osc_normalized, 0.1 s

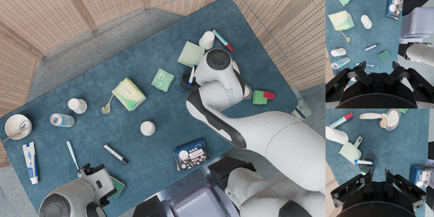R 488 -256 183, 0 1 -100, -98 18 0, 37. L 330 251 317, -1 -1 -100, -100 -4 1, 85. Camera 368 -15 1141, 11 -6 -99, -46 -89 0

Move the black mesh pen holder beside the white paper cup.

[0.005, -0.001, -0.018, 0.003, -0.003, -0.008, 0.14, 0.000, 0.000, 0.000, 0.000, 0.000, 0.000, -1.00]
